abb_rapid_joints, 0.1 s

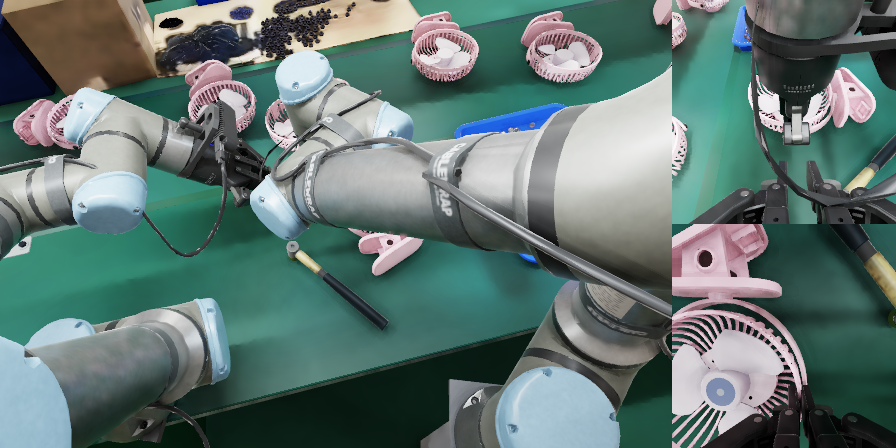R joints -33 -99 -120 -54 84 219, 381 -7 74, 4 -8 -100, -32 94 -9, 6. L joints -70 -66 -146 -59 46 92, 348 93 154, 22 -67 -71, -95 -31 0, 19. Camera -76 -102 738, 51 12 -85, 12 -99 -7
T_ROB_R: MoveAbsJ [-32.7,-98.7,-120.2,-53.7,84.1,218.5], vmax, fine, tool0;
T_ROB_R: g_MoveTo 5.9;
T_ROB_L: MoveAbsJ [-69.6,-65.9,-146.1,-58.9,46.4,92.3], vmax, fine, tool0;
T_ROB_L: g_MoveTo 19.3;

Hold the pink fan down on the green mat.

T_ROB_R: MoveAbsJ [-32.8,-99.2,-119.8,-54.1,83.9,219.3], vmax, fine, tool0;
T_ROB_R: g_MoveTo 0.5;
T_ROB_L: g_MoveTo 19.8;
